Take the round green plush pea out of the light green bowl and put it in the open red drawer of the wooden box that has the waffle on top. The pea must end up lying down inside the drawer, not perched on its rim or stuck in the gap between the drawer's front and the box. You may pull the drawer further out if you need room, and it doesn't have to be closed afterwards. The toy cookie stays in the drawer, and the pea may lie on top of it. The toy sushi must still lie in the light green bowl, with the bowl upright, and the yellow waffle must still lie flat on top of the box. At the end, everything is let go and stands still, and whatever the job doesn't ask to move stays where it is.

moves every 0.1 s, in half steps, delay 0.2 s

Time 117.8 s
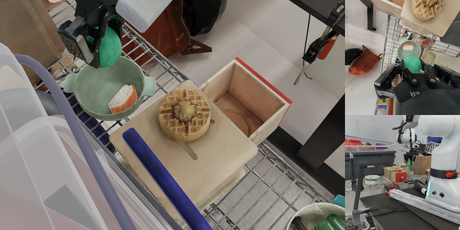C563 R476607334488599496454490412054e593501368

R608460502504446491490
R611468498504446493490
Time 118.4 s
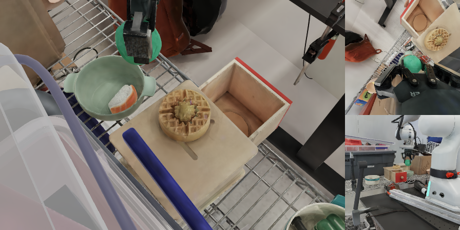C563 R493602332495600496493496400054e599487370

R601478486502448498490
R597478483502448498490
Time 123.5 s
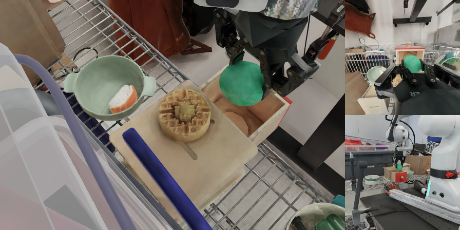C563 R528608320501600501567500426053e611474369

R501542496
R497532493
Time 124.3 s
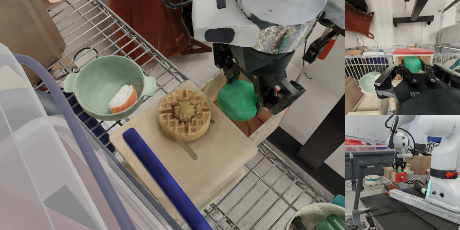C563 R529621320501600502567501426053e606480367

R497516493
R497516493
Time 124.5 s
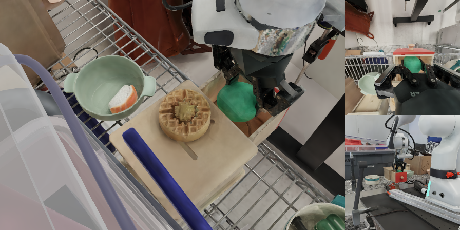C563 R529622320501600502567501426053e606481366

R499510494
R499506494
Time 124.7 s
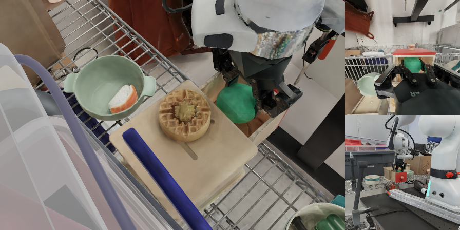C563 R529623320501600502567501426053e606482366

R499504494
R499502494
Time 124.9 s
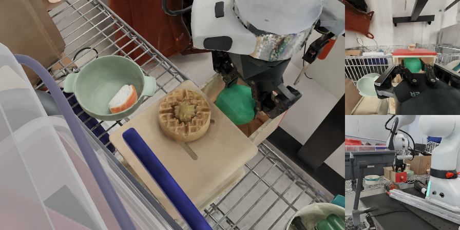C563 R529624320501600502567501426053e605482366

R499502494
R499502494
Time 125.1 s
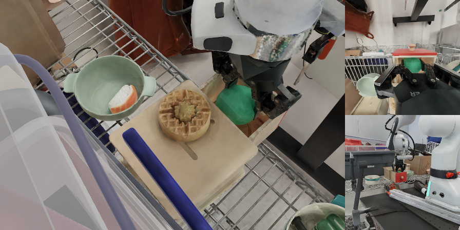C563 R529624320500600502567501426053e605482366

R501502494
R503500496
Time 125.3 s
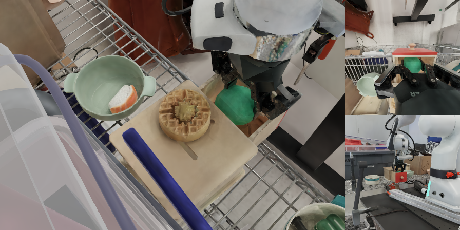C563 R528624320500600501567501426053e605482366

hold
hold
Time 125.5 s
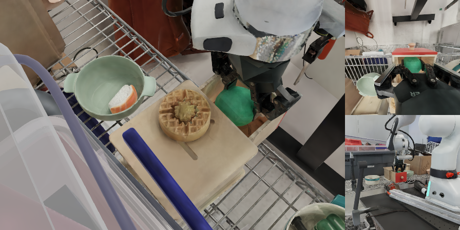C563 R528624320500600501567501426053e605483366

hold
hold
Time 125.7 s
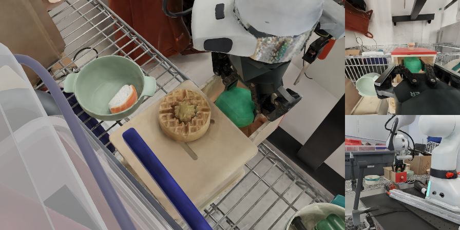C563 R528624319500600501567500426053e605483366

hold
hold
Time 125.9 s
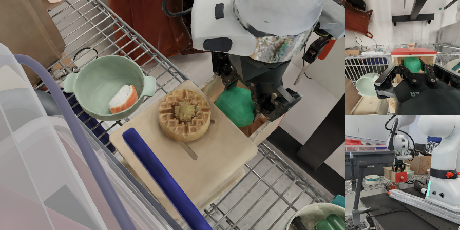C563 R528624319500600500567500426053e605483366

R502498500500500500517
R502498500500500500517
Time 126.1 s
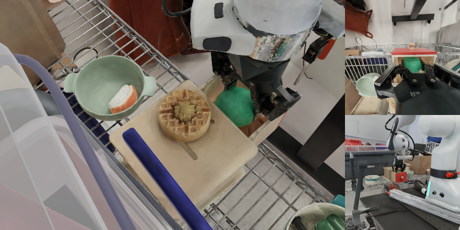C563 R528624319500600500567500426053e605483366

R502500500500500500517
R502498500500500500510
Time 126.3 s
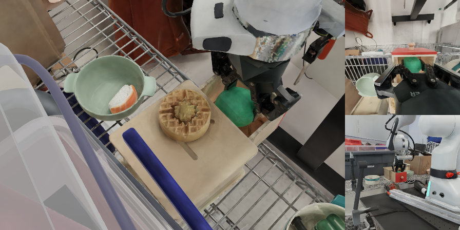C563 R528624319500600500567500426056e605483366

hold
hold
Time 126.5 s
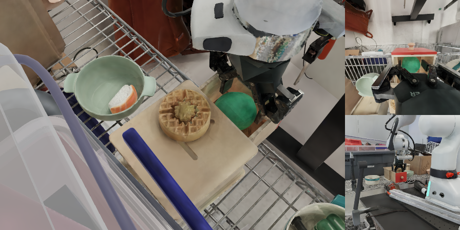C563 R528624319500600500567500426070e605483366

hold
hold
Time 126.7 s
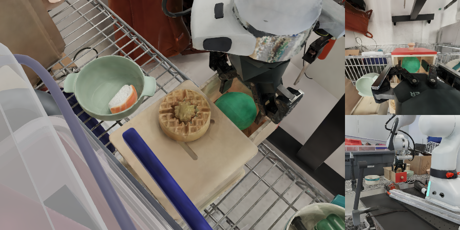C563 R528624319500600500567500426070e605483366

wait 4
R502484500
R500470500
R502440500
R504416503
R511398506503500496507
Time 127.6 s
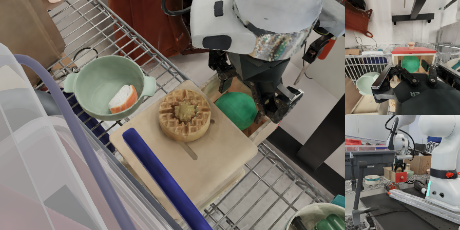C563 R528623319500600500567500426070e605482366

R516388511503500495507
R518396512505500495516
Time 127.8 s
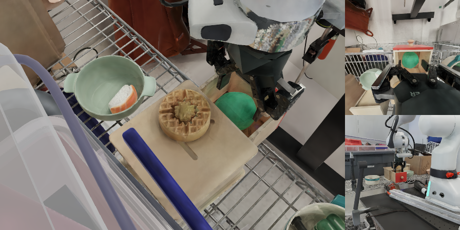C563 R526617318498600499567500426071e607479367

R520410514505500495511
R520436514505500495508
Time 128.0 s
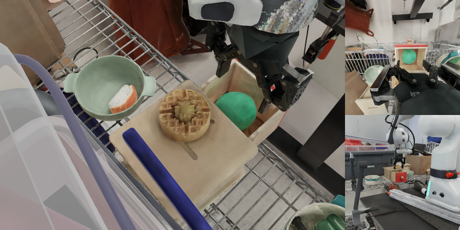C563 R526609318499600498567500426078e610476369

R518456514505500497500
R516476513505500497500
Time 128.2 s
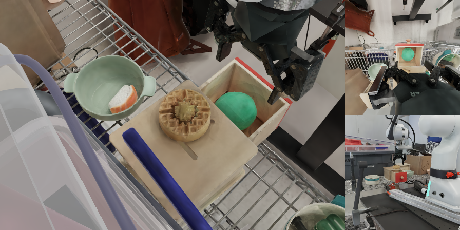C563 R526603318499600498567500426088e612473371

R516490513505500497500
R514496513505500495500
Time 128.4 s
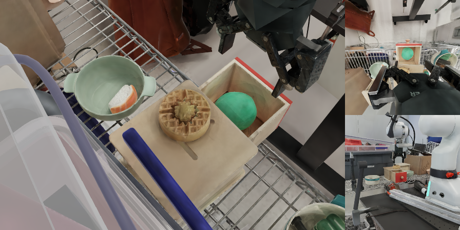C563 R527599318499600498567499426088e614471372

R512498513505500495500
R510496510505500497500
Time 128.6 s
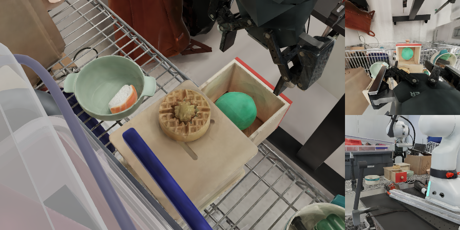C563 R527598318499600498567499426088e614470372

R510496510505500497500
R508494510
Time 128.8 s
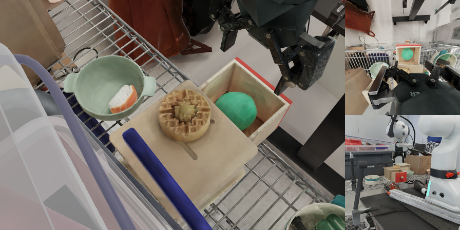C563 R527598318499600498567499426088e614470372

R505494507
R503496507
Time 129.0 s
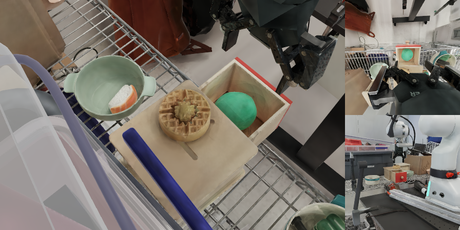C563 R528598318500600499567499426088e614470372

R499498504
hold
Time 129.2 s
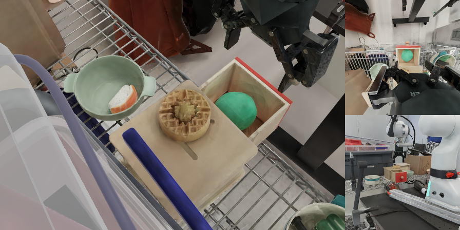C563 R528598319501600499567499426088e614470373

hold
hold
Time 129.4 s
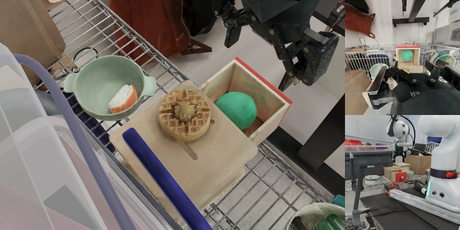C563 R529598319501600499567499426088e615469373

hold
hold
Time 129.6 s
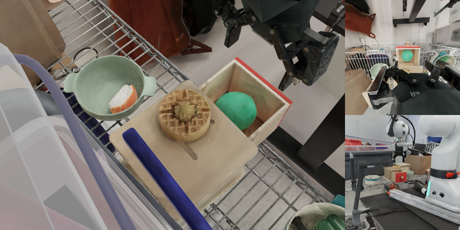C563 R529598319501600500567499426088e615469372

hold
hold
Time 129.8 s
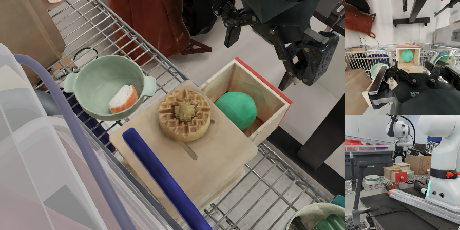C563 R529598319501600500567500426088e615469372

hold
hold
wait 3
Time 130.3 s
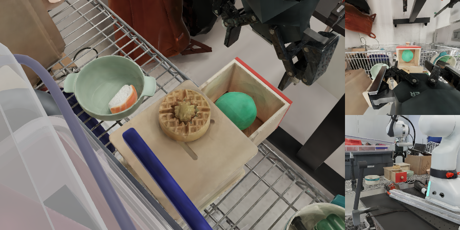C563 R528598319500600500567500426088e615469372

hold
hold
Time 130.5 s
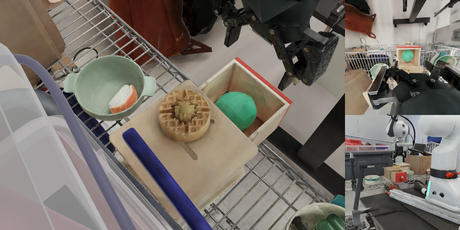C563 R528598319500600500567500426088e615469372

hold
hold
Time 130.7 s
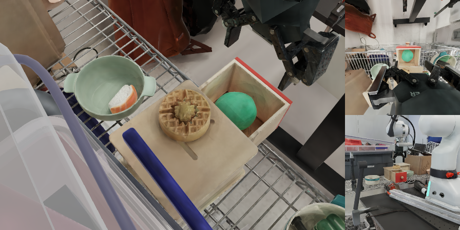C563 R529598319500600500567500426088e615469372

done
